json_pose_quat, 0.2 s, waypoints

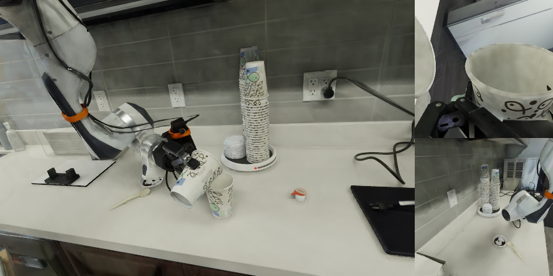R 463 -186 183, -11 -99 -10, -30 -6 95, 79. Camera 174 -490 463, 67 63 -40, 64 -76 -12
{"arm": {"position": [0.463, -0.186, 0.183], "rotation": [0.669, 0.725, -0.150, 0.064], "gripper": 0.079}}

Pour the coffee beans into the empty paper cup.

{"arm": {"position": [0.479, -0.179, 0.194], "rotation": [0.702, 0.709, -0.066, -0.020], "gripper": 0.080}}
